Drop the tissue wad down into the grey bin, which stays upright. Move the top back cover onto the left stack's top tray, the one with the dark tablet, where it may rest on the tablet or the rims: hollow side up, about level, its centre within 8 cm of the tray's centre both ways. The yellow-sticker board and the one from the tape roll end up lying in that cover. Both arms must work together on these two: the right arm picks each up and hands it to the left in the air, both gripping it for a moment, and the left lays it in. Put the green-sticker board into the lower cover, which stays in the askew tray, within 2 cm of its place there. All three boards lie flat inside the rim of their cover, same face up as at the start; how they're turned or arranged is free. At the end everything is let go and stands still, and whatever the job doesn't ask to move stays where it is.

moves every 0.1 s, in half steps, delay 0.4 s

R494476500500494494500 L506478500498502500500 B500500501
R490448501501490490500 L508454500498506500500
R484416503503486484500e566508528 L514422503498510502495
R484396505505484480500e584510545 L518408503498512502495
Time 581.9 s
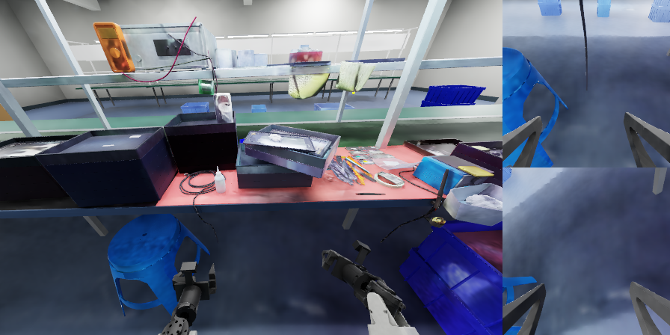C532 R573657334495560580587542474089e567652186 L447656326494535594600501506089e463647168 E500531

R480386503504478474500e633506562 L520392507498512502493
R484378505505478474500 L524388507498512500500
R480378505504476472494e694480611 L526388507498514502493
R476368503502472468494e698446612 L526388507500514502495
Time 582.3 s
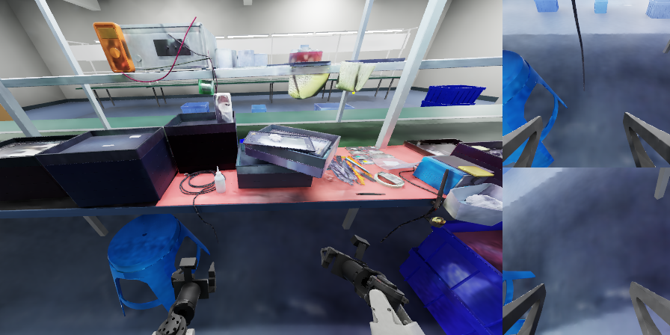C532 R569644333493562578593533483089e577652191 L450643325499539592600502501083e460648171 E500531

R474352500510466467495e698412612 L524388507500514502493
R478372499502474470500e651402583 L514426505498508500500
R478370497508472468500e653384583 L514418503498508500500e419430517
R484406499500482474500e605396556 L508448498496506502500e418420495
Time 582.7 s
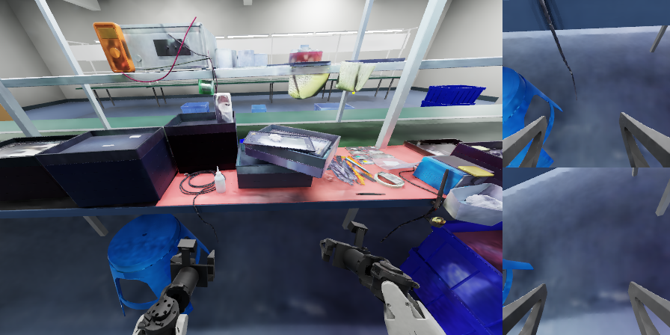C532 R566630333491562578597523493083e597649201 L455622326506540591600502492075e455648179 E500531

R484400499505478474500e607386560 L516426499496512504500e381416517
R492426502501486482500 L504442500498508506500
R500450504499498490500e520424509 L502462502
R494436502501492490500 L506440502498504502500
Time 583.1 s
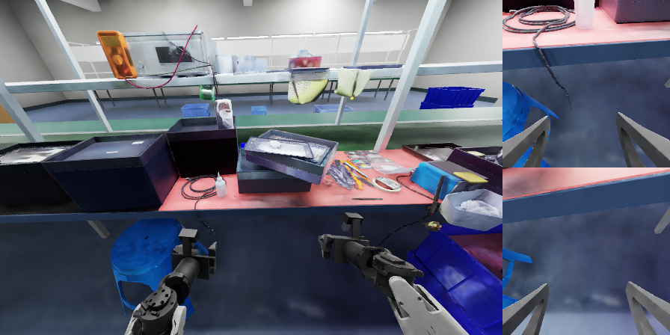C533 R567621332489561578599512504082e618644209 L465618327512541591599499487072e452648183 E500531

R488448499496494492500 L510454501494504500500e460422504
R490420501498496494500 L514424503496508500492e449424521
R488390505506494502496 L518400503498512504492
R488416503500498502500 L508420506500508504495
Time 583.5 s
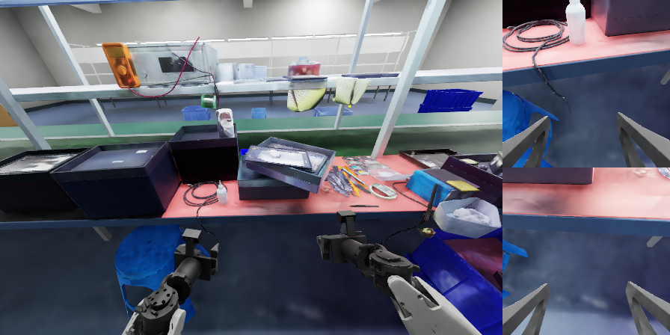C532 R559622329490563577599503510082e621639211 L459621325515543589598502483072e431645182 E500531

R488412504504496502495 L512410506502510504495e431414535
R492436504498500500500 L506446500496506502495e440410512
R486422501500496502500 L516428499496510502500
R490438502498500500500 L502442504500506504500
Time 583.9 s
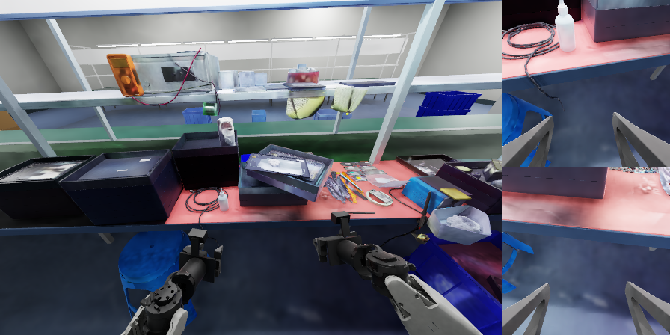C532 R559621331485562577599503517078e628641216 L466619327519543588598501478064e428647187 E500531

R488418503502498502500 L510420506498506502500
R492438502498500502500 L508442502e447410518
R486420501498498502500 L512424503496508502500e442410533
R480400501504492506500 L514400503498512506492
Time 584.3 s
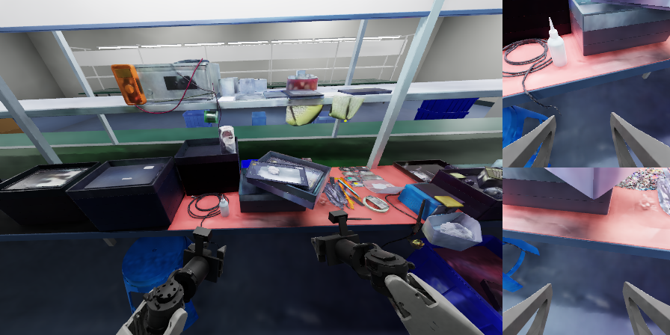C533 R556614331483562576598504518075e626633217 L469613327524546586596501473059e415636191 E500531

R486418503500498502500 L508422504500508504492
R486412505504496502500 L512406508502508502495e446406544
R488436504498500500500 L506446500496506502500e439396522
R478426509502496504494 L520432503496510504500
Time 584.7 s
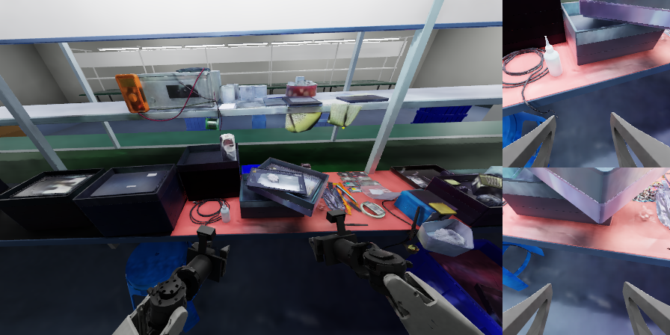C533 R551621329479563575597507522075e625641218 L470622325528550582595500468056e407641194 E500531

R484440509498500500494 L506442510500504504500
R473422515502496504500 L519422513500506502500e472416547
R482442511498500502500 L514446507498506500500e451398532
R463438528498500502500 L533442513496510504492
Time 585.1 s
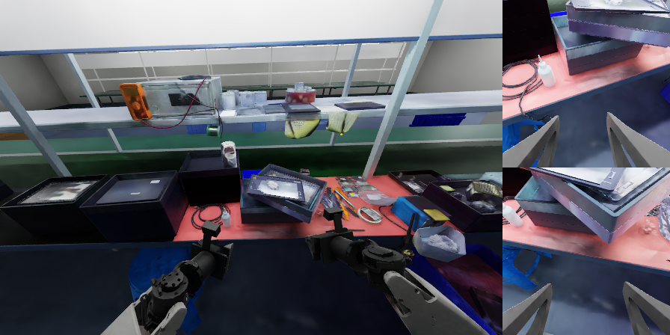C533 R547617330477562575597507524071e623639221 L472616326532550581593501463051e397634203 E500531

R442438544498498504500 L543424532498508506492
R444448542 L553434532498508500492e505440576
R469456535502500502500 L541454525502506496500e484442561
R483476521 L509478518
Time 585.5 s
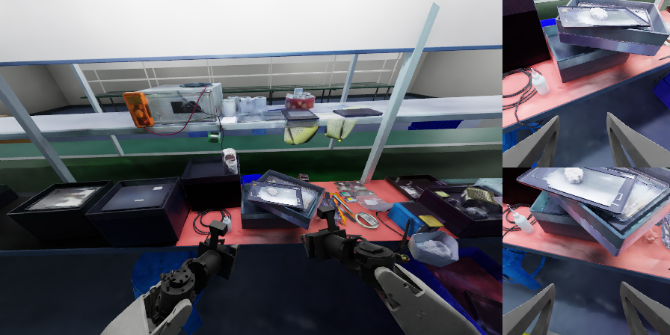C533 R544619332474562574596508527069e622641227 L478619326534551579592500460048e397633208 E500531

R485490513 L495492520500500506500
R489492516 L509494512e476474539
R485490513502500502500 L514496509e466466542
R487490513 L503490514
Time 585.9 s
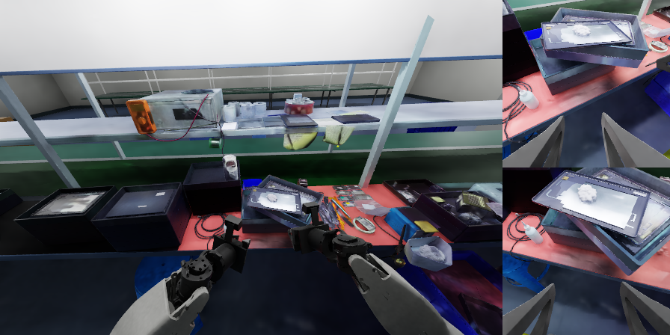C533 R537622340472562573595510528069e618644234 L489619332538552577590500456040e398633220 E500531

R487490513502500502500 L493484522
R491492512e503494518 L501492512500502500500e473468533
R498492508e507492514 L502494506e469466527
R502490506 L488494507
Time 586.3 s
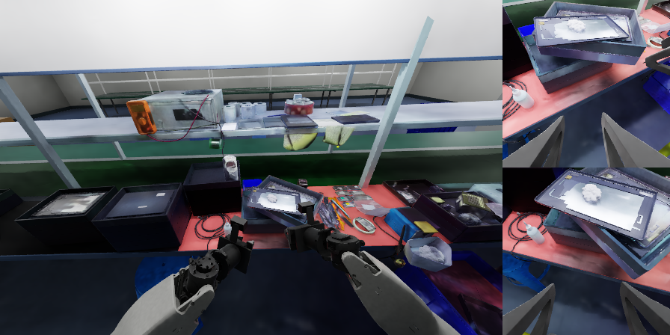C533 R535623341472562573595510529069e616645236 L492621332539553575589499454040e394630225 E500531

R504492504 L479488515504496504500
R502492502 L496496504
R502492504
R502492502 L496496502
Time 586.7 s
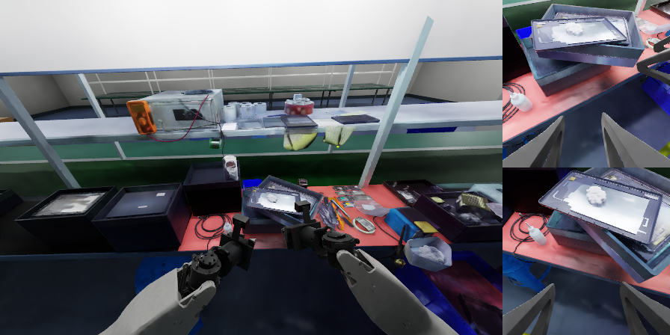C533 R533623342471562573595510529069e616644238 L493619334539552576589500454040e392627229 E500531

R500494502 L496496502
R500496500
hold
hold
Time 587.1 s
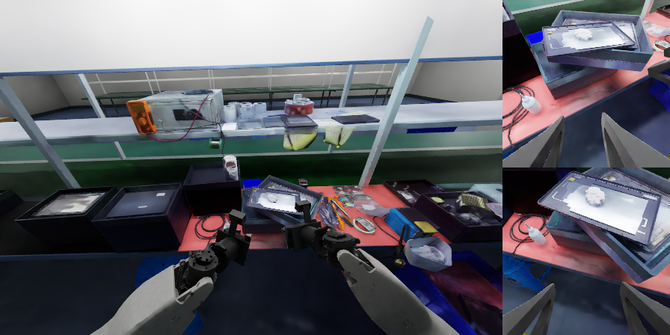C533 R533623343471562573595510529069e616644238 L492619335539552576589500454040e391627230 E500531

E410594
E410594
E444553
E490507
hold
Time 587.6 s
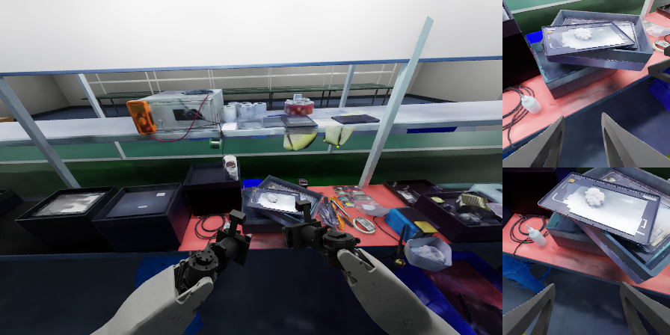C533 R533622343471562573595510529069e616644238 L493619334539552576589500454040e391627230 E496536

hold
B503496505
B507492509
B510489513
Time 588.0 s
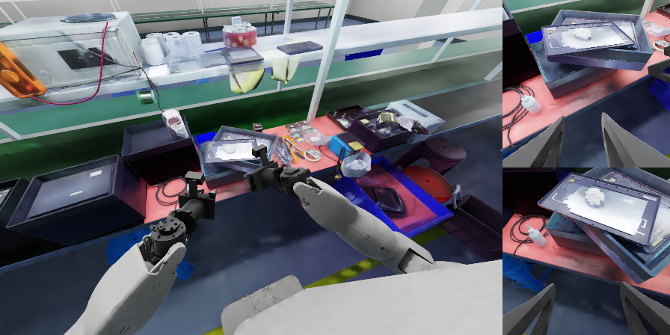C551 R498619338450562560581510557069e609641266 L462616318513552584599500484040e398623187 E482550

B513486514
B514485515
B514484515
B514484515
B514484515
B514484514
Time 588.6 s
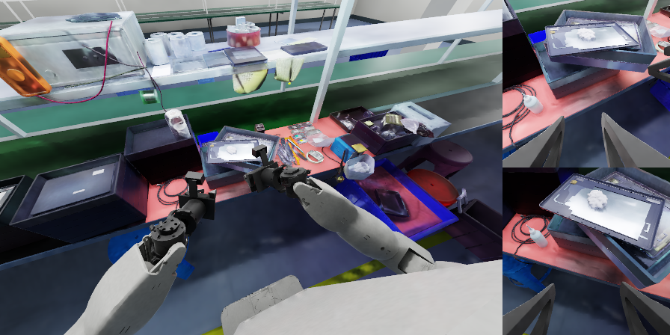C551 R504622340448562559580510559069e616644269 L468619319512552585599500486040e407626187 E482550

B514484514
B514484514
B514484515
B514484515
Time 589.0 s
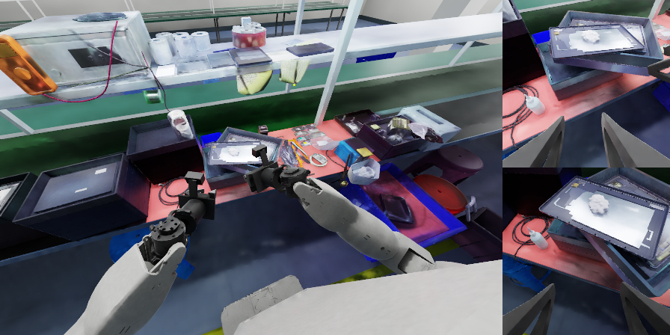C551 R497618341449562560580510559069e610640270 L462615320512552584599500486040e400622188 E482550

B514484515
B513484515
B513485514
B513485514
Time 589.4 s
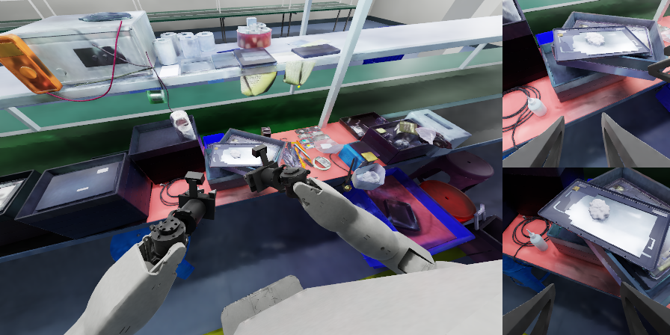C551 R498619342449562560581510558069e610641270 L462616321513552584599500485040e400623190 E482550

B514485515
B514484515
B514484515
B514484514
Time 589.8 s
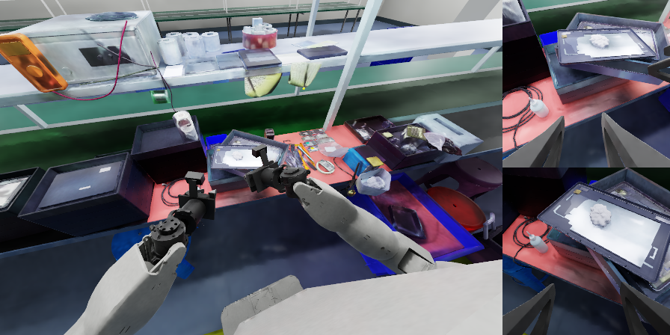C551 R498620340449562560580510558069e610642268 L462617319512552584599500486040e401625187 E482550

B514484514
B514484514
B514484515
B514484515
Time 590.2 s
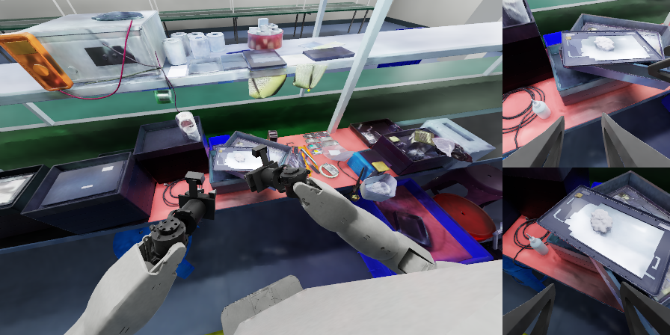C551 R500620341448562559580510559069e613641270 L464617320512552585599500486040e404624187 E482550

B514484515
B513484515
B513484514
B513484514
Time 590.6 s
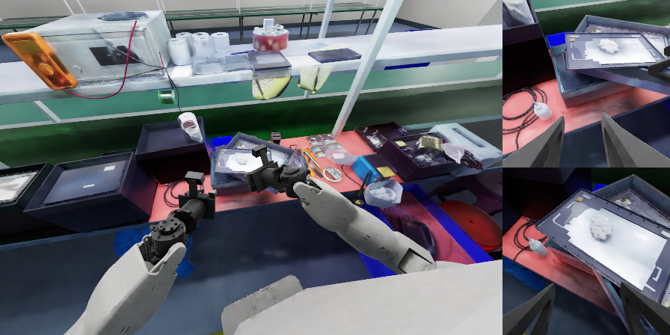C551 R494619341448562559580510559069e607640270 L459616320511552585599500487040e398623187 E482550

B514484514
B514484515
B514484515
B514484515
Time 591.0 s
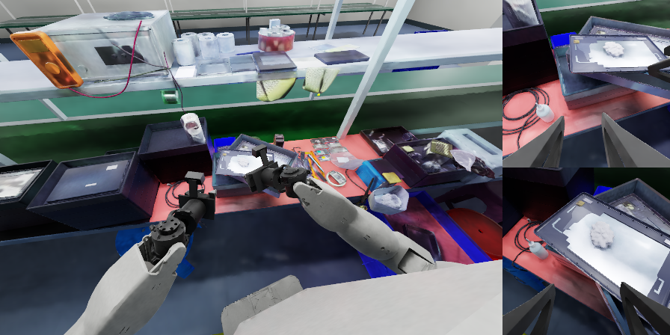C551 R496624339449562560581510558069e608646266 L460621319513552584599500485040e397628187 E482550

B514484515
B514484514
B514484514
B513484515
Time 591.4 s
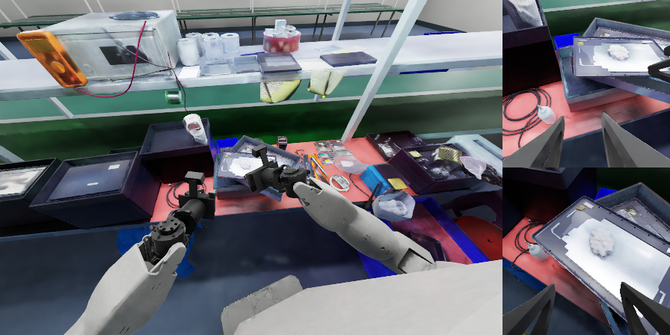C551 R498624339449562560580510559069e610646268 L462621318512552584599500486040e401629186 E482550

B513484515
B513484515
B513484515
B514484514
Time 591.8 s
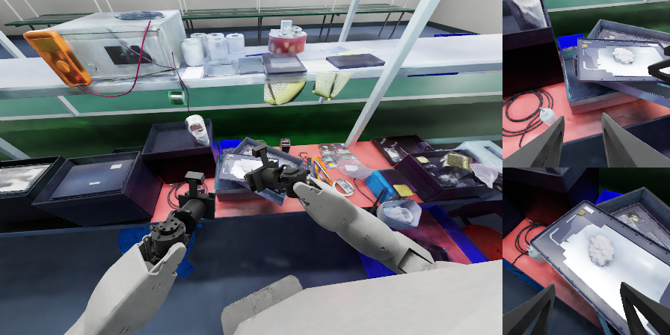C551 R497622340449562560580510559069e609644269 L461619319512552584599500486040e400626187 E482550

B514484514
B514484515
B514484515
B513484515
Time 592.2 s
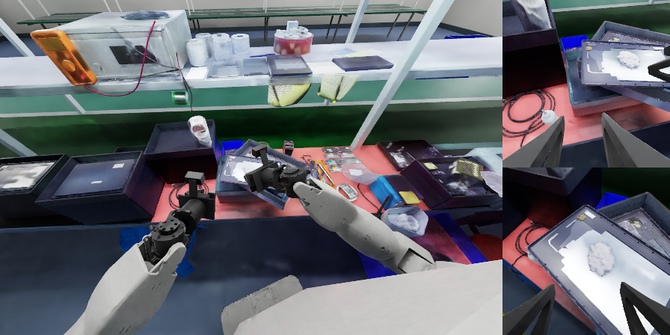C550 R498616342449562560581510558069e610638271 L462613321512552584599500486040e400620190 E482550

B513484515
B513484514
B513484514
B514484515
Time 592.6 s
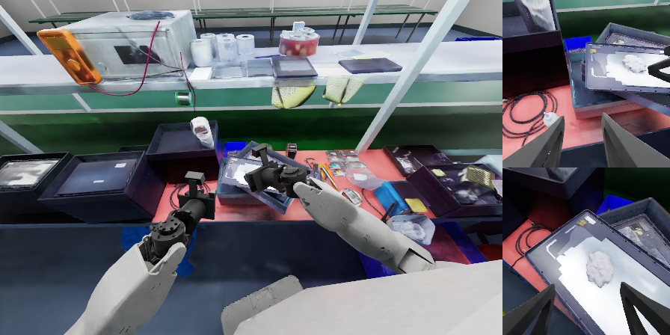C551 R496620344448562559580510559069e609642274 L461617323512552585599500487040e400624191 E482550

B514484514
B514484515
B513484515
B513483515
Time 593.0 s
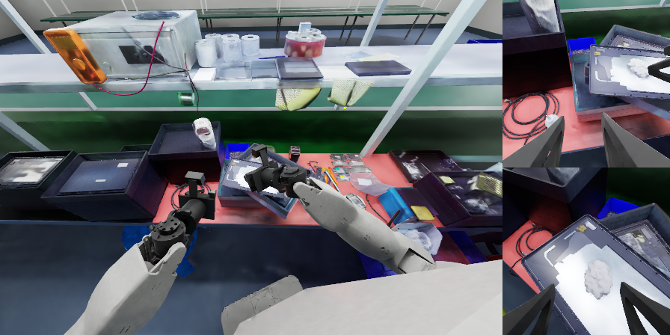C552 R499622339449562560581510558069e611644267 L463619319513552584599500485040e400626187 E482550

B510487511
B507491506
B504495502
hold
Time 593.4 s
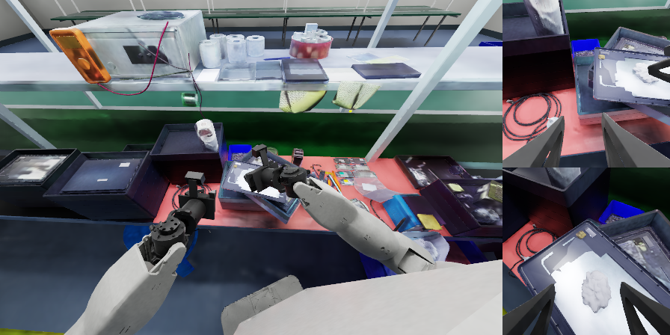C551 R496621343449562560581510558069e608643270 L460618322513552584599500485040e398625191 E482550

hold
hold
R502512502500502500494 L502502500507508513500
R502526506500506502494 L504506500516516523500
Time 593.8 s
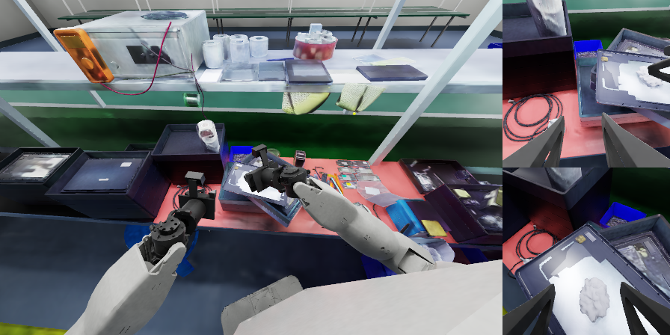C552 R501622337450562560581510557069e612644264 L465619317514552584599500484040e400625185 E482550

R504536508500508502493e537476514 L500510498519518529500e440432491
R504544502498508500500e541474514 L490504502521516531500e444432497
R510536506 L488494507523516531500
R507522514 L494500504521518531500
R500522504 L500502502521518529500
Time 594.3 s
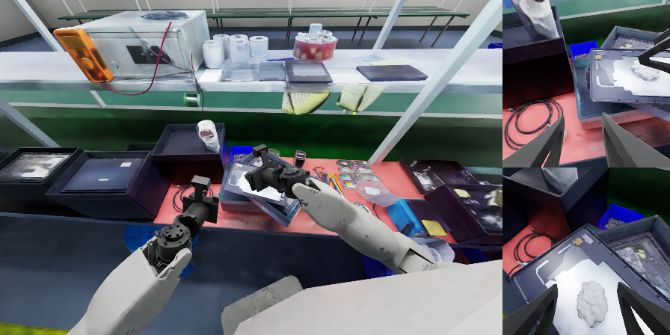C552 R500625338450560563583512554062e614643264 L467622316516547587596512475040e396621184 E482550

R500522500 L504506498519520529500
R502510500500502500460e516486509 L498502502521518529500
R502504500500502500460e513486513 L496500504521518529500
R502498502500500500460 L498502502521518529500
